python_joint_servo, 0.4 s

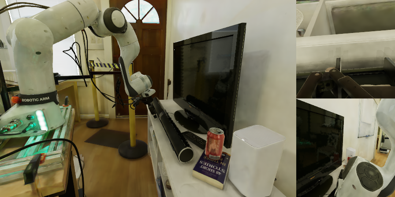R joints 23 58 -4 -98 -71 164 113, 619 230 23, 39 -17 -90, 39 92 -1, 72. Camera 167 -666 433, 39 88 -27, 92 -40 0
arm.servo_j([0.403, 1.011, -0.062, -1.703, -1.247, 2.862, 1.974])
arm.gripper.move(0.072)

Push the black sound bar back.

arm.servo_j([0.346, 1.074, -0.022, -1.597, -1.176, 2.836, 1.855])
